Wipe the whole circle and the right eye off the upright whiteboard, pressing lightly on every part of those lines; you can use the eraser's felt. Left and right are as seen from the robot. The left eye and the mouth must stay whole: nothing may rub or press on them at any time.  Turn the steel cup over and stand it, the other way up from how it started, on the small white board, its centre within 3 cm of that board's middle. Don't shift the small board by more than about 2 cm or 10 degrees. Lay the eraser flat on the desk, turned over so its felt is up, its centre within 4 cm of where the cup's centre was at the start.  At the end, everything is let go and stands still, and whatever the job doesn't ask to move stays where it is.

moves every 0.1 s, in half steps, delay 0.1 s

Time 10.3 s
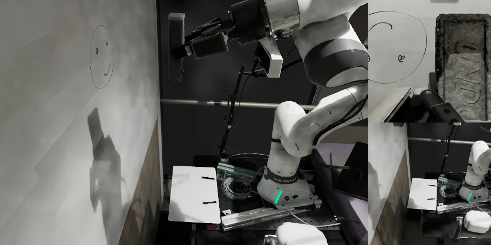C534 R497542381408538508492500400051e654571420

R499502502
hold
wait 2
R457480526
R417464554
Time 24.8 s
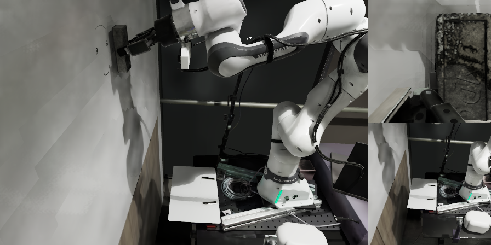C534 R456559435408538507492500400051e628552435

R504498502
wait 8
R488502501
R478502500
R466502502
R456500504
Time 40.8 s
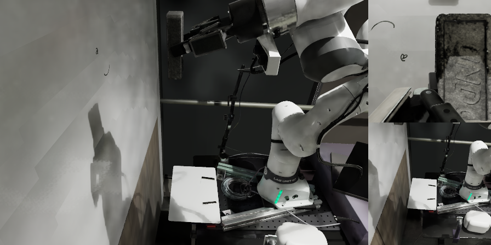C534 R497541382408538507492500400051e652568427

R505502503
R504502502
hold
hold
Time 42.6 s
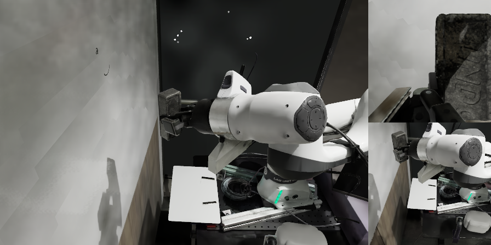C534 R492590391438540568426500433051e644581389

R490622511500566504490
R498624510500564504490
R503626508501560503490
R511630510503556504490
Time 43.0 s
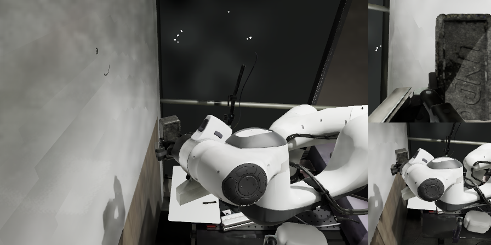C534 R492609395462540583409500458051e632586376

R518632509503554504490
R526636510503550504490
R532638511504548502490
R538642514504544502490
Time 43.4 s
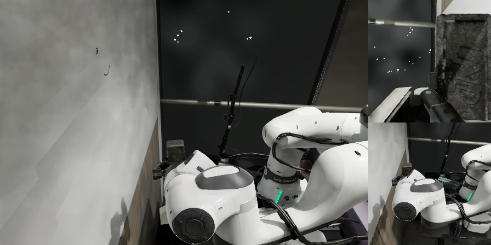C534 R495632399488540591401501486051e619593367

R544644514504542502490
R548646516504540502490
R551648518505538503490
R551648518505538503490
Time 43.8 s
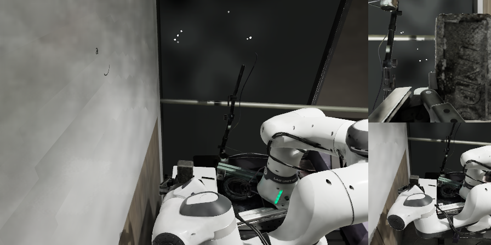C534 R504659403511540591401501512051e611603361

R551650518504538502490
R541632513504530502490
R528616507504524502490
R512590497504514502490
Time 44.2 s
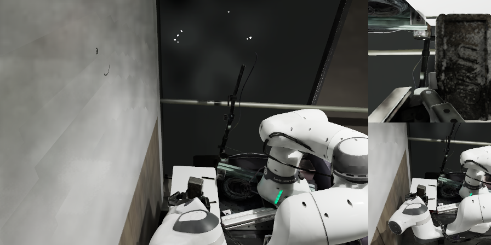C534 R513682408528540588405501530051e605613358

R503572488502508501490
R497550483
R493534481
R492524483
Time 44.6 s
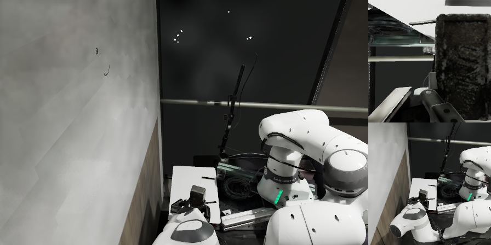C534 R515694409532539587406501534051e602619356

R492522485
R492516485
R492512485
R491508487
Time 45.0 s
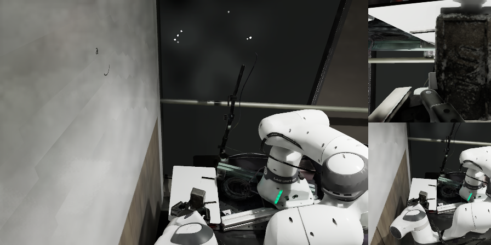C534 R515696409532539586406501534051e602621356

R491506487
R493504488
R494504488
R497502492
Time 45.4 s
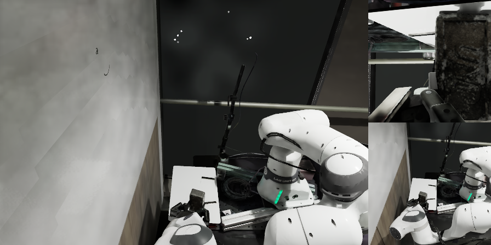C534 R514697408532539586406500534051e601621356

R498500495
R500500496
hold
hold
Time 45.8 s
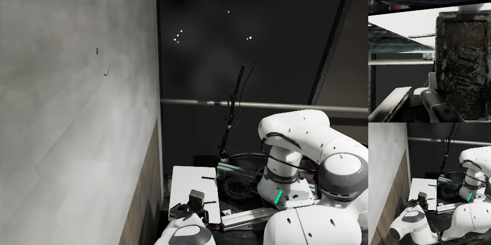C534 R514697407532539586406500534051e600621356

R503502499
R503504499
R503506499
R503506499
R503506499
R503506499
R503506499
R503506499
R503506499
R503506499
R502506501
R502506501
R502506501
R502506501
R502506501
R502506501
R502506501
R502502501500500500538
R502500501500500500538
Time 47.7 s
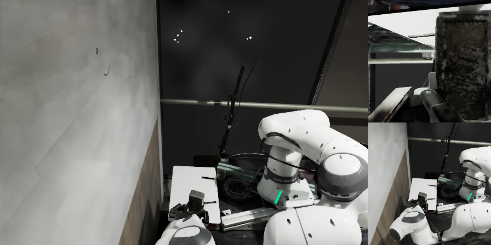C534 R514697407531539587406500534051e600621356

R502498496500500500538
R498492495499500502529
R488458474499500502519
R482428458499502502510
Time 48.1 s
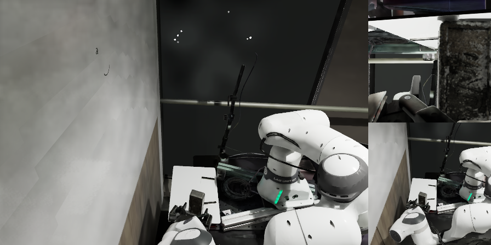C534 R514698406531538587406501534083e600621356

R475396459493498492500
R473376467485492480500
R474364499470480455500
R480358524458472434500
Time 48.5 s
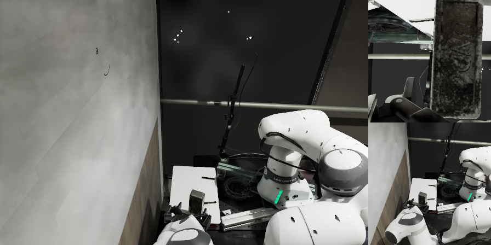C534 R510688400530539587405505530088e599617357

R493370552449466421500
R508386572445464416500
R524422595440458416500
R536452610440452416500
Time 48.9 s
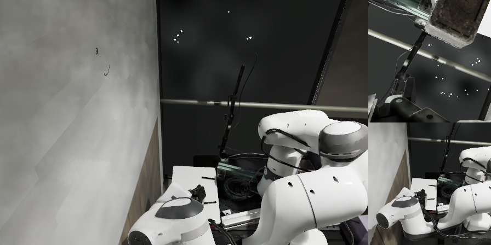C534 R506669406532546583411543510088e597601361

R552478624439446418500
R562494631439442418500e527334617
R570506633437442419500e522340630
R572514634435442418500
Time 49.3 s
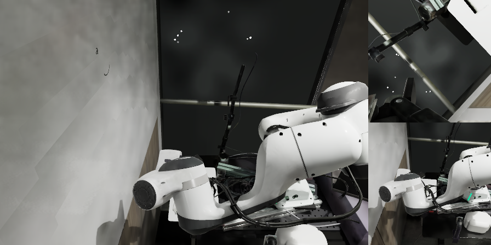C534 R509663423533554578435573476088e597581372

R573528630434440420500
R574538628434438420500
R581558624435436423500
R585572620434432424500
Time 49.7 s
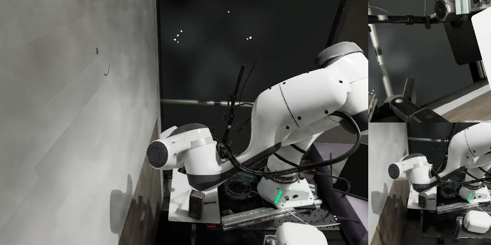C534 R515663441534561571470579446088e598565386

R588590617434430429492
R591600616435428432492
R594606615436426434489
R594608615438426435495
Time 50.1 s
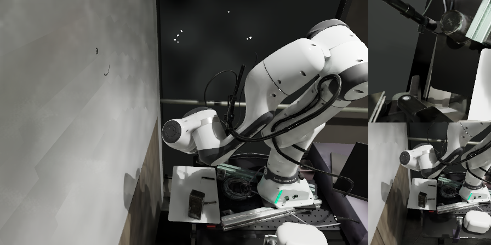C534 R525672460536570562517560422080e597555403

R589608602441428441492
R582608589442432446500
R568610561447440453500e433482650
R555612537451446459500e434492672
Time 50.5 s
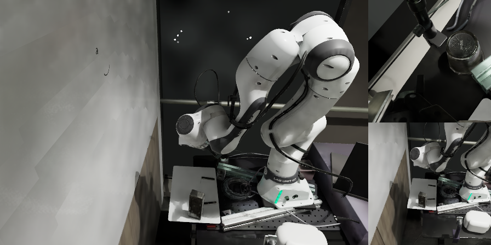C534 R537688479538575554561523424072e589550420

R537586511464462474500
R523560493472478484500
R513530491484486492500
R507510499492488494500
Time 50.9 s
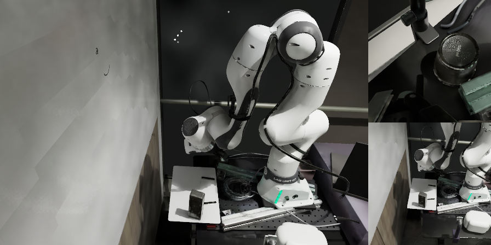C534 R542699482540578548574504432072e582549437

R506502505495490496500
R508500506497490496500
R508500506497492496500
R509500504
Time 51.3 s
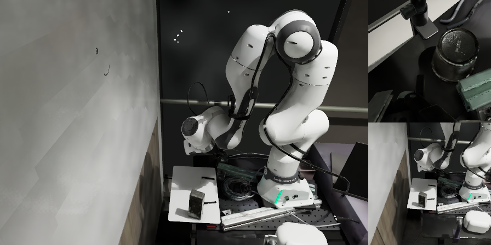C534 R542700482539579547576501434072e581549439

R510500502
R509500500
R506498501
R504498502
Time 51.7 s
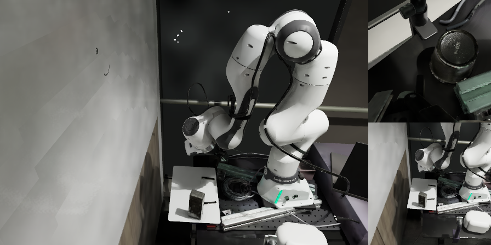C534 R543701482539579546577499436072e581549439

R501496503
hold
hold
hold
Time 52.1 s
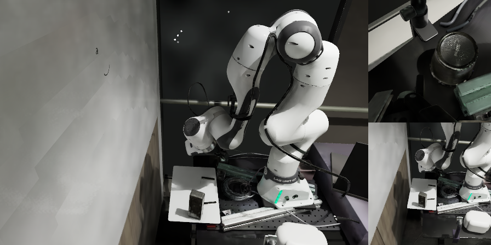C534 R543700482539579547577500437072e581549438

hold
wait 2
R516520512
R533536524
R541558535
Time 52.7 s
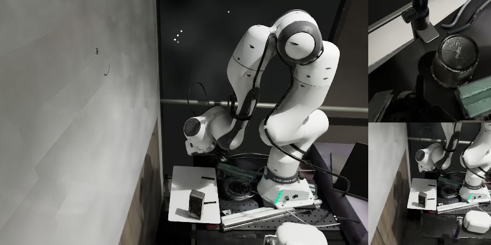C534 R544700484539578549578500438072e581549439

R542578533496506503500
R533582524492508503500
R525578516492510503500
R515564511495510502500
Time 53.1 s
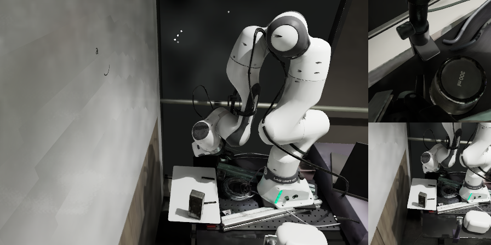C534 R551708490537578550580501440072e580551452

R503550512497510501500
R495532511500508500500
R491522509502506501500
R489514508502506501500
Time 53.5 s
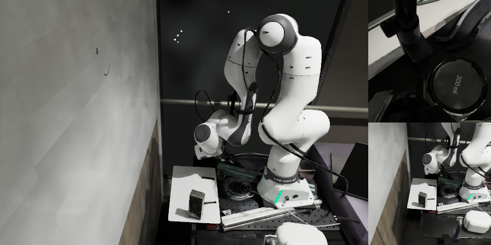C534 R554713491539579548579499438072e578554463

R492510507504506502500
R492508507504506502500
R494508508504506502500
R493508506
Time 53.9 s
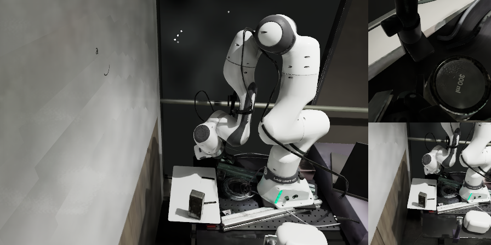C534 R553714491539579548578499437072e578555466

R495506502
R497504501
hold
hold
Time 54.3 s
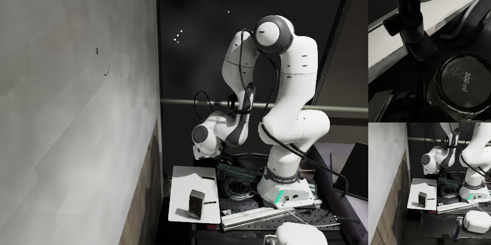C534 R552715492540579547577500436072e577556468

hold
hold
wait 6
R502496501500498500460
R502498501500498500460
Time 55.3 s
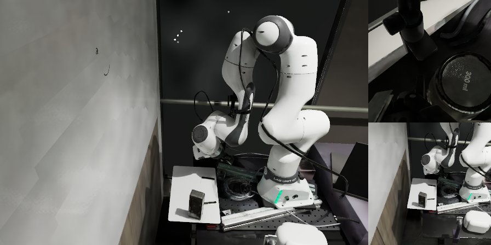C534 R552716492539579547577500436071e577557469

R504498502500498500460
R504498502500498500471
R504498500500500500472
R502498501500500500472
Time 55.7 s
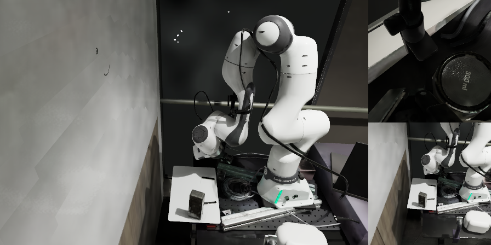C534 R552715492539579547577500436058e577557469

R500498500500500500472
hold
hold
hold
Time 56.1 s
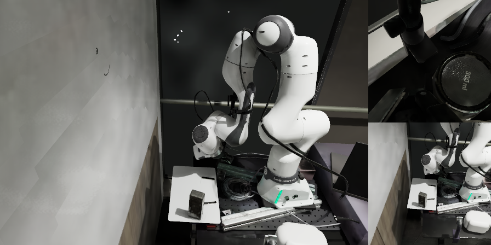C534 R553715492539579548577500436058e578556467

hold
R496460500495498502490
R492420503489496504490
R488394507487492505490
R482382514488488506490
R468388507487482509490
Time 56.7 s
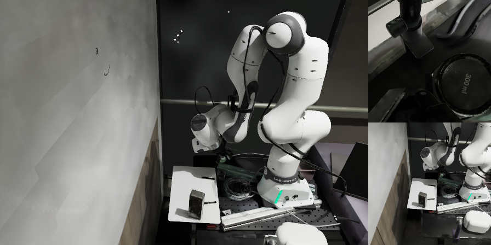C534 R551708491540584538576494435058e582551452

R453398497481478513490
R425430480466476515490
R408460465452474517490
R394488452441474516490
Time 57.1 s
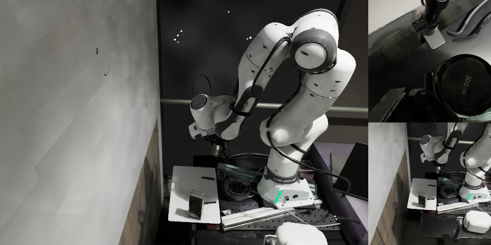C534 R543693490531589532582492443058e589548426

R387506444433476515490
R384514441430476513490
R385520434426476511490
R397524433424474511490
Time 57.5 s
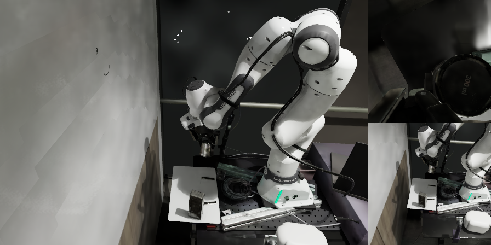C534 R528690484518598511590488458058e591548430

R404526432424474511490
R423530435424474511490
R435530436424472511490
R453532436424472511490
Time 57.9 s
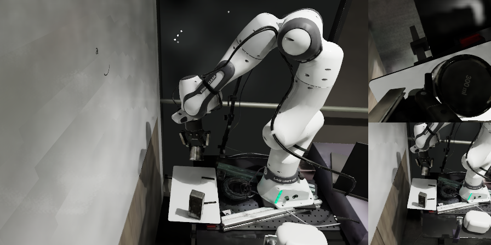C534 R516692476512598481595484475058e585549442

R464532436423474512490
R474532439423474512490
R479532441422474514490
R482530440422474514490
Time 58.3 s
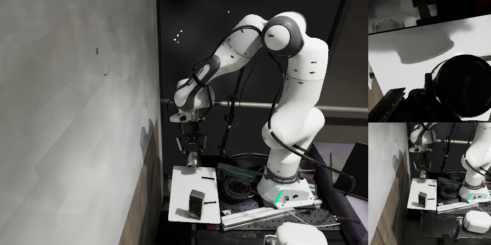C534 R514695468511588453599484494058e578552455

R482530440422476516490e432574629
R481530442423476517490e432584629
R482530445426478516490
R481540456441482512490
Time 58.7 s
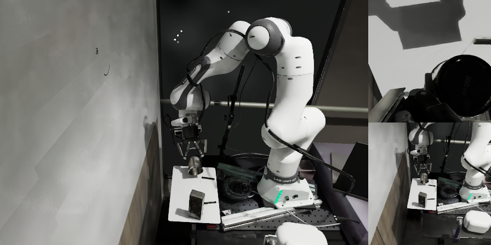C534 R514698461513570429599492510058e572559470

R481548465455488507490
R482544476468494502490
R488534483477496502490e483560569
R493526488482496500490e494550559
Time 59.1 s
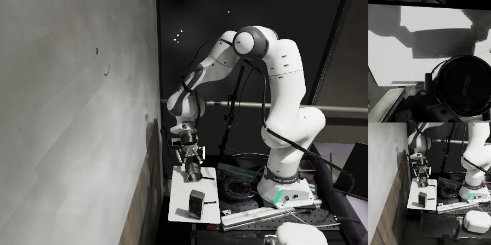C534 R512704457514558419599498516058e567568481

R495524491487496500490
R497524492489498499490
R495522491492498498490
R495522491492496498490
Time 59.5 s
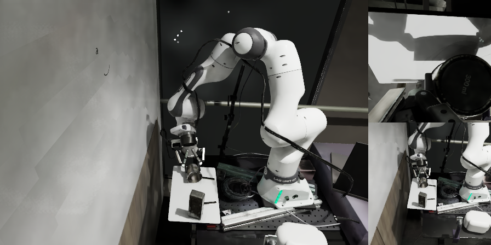C534 R512705457514555418599500517058e567570485

R496522489493496497490
R496522489493496497490
R496522489493498497490
R496522489493498497490
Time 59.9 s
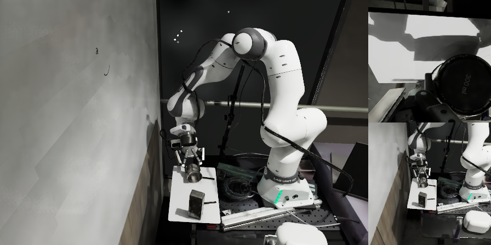C534 R512705457514555418598501518058e567571485

R498520490495500497490
R500516491
R502514490
R502512490
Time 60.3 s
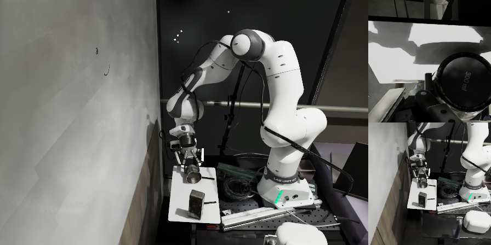C534 R511706457515553417598501518058e567572487

R503510493
R503510493
R503510493
R503510493
R503510493
R503510493
R503510493
R503510493
R503510493
R503510493
R503504493499500497526
R503498493499500497526
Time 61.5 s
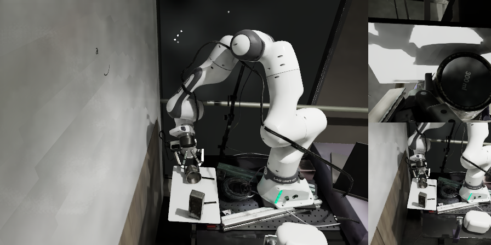C534 R511706457515553417598501518058e566573487

R503500493515500501526
R502498492531500504519
R505492489546500506509e531428424
R515482487555498506500e539410394
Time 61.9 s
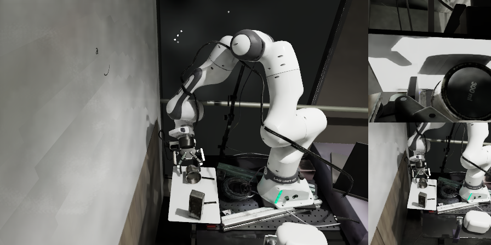C534 R509709457513559420599502517084e567571485

R525476490560498504500
R535476497562500505500
R539478501564500506500
R539480503564502506500
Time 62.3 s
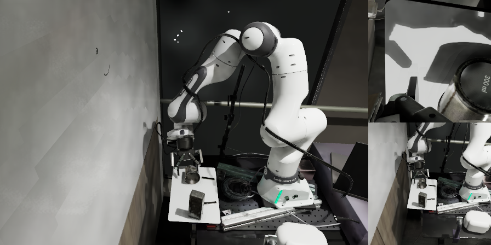C534 R507709455509578438598503518083e570562474

R537480502564502506500
R534482503564504506500
R534484507564504506500
R534484512564504506500
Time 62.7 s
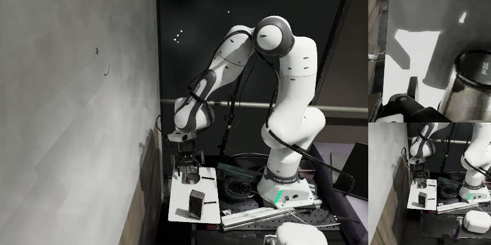C534 R507708454505593464598502519083e573555459

R533486514557504507500
R531486515552504507500
R530488516544506505500
R527488517535506506500
